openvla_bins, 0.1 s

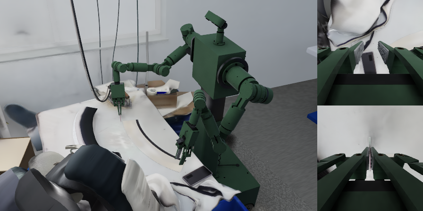R -272 50 2166, 3 92 38, 99 -9 13, 3. L 110 284 1614, -25 85 46, -41 -52 75, 37. Camera 1316, 0 -83 -56

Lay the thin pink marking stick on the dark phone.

140 129 114 125 132 132 0 121 121 137 133 123 118 106
